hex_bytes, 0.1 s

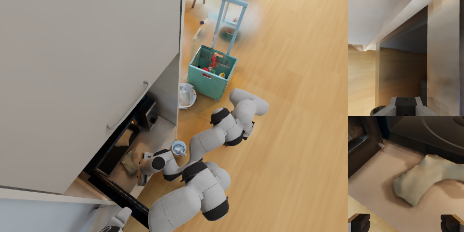R -219 1270 224, -49 87 3, 6 0 100, 77. L -234 1062 -48, 29 83 47, 45 -56 70, 0. Camera 1789, 0 90 43, 100 0 0

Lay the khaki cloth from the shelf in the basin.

84D80A84B7D47D285A002800800800800800800FFF
